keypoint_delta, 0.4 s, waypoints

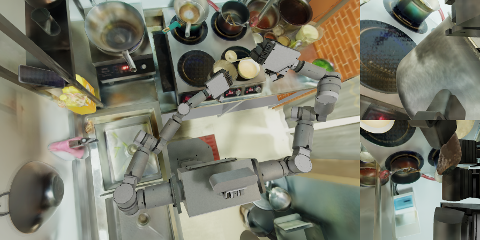R 446 641 465, 11 69 71, 73 43 -53, 0, tips -62 -83 120, -60 -94 119, -31 -91 90, -6 -90 63. L 316 871 422, 6 91 42, 48 -40 78, 0, tips -57 103 102, -55 108 108, -26 117 109, -11 105 31. Camera 1399, 10 97 21, 100 -10 0

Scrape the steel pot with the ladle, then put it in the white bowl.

R506486496496498503496499503t500500500i500500500m500499502r500500500 L501491498498500501498499501t498501499i500501501m500500500r500500499
